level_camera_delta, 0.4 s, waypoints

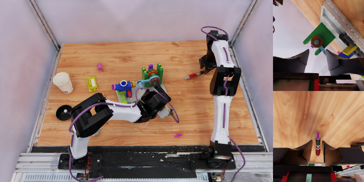R 367 927 692, 21 97 10, 39 1 -92, 36. L 53 843 522, 25 48 84, -68 71 -20, 63. Camera 955, -3 86 51, 100 4 0

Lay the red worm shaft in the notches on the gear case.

R497512495498500501499 L500500500500502500501
